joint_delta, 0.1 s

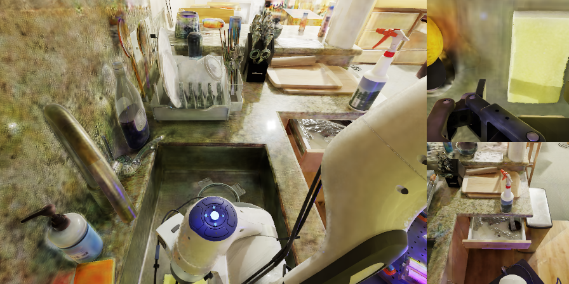R joints 50 53 4 -94 -8 161 4, 427 587 41, 14 19 -97, -81 58 0, 89. Camera 265 615 662, 58 -44 -68, -59 -81 2

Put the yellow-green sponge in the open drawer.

R519505493475499532508501
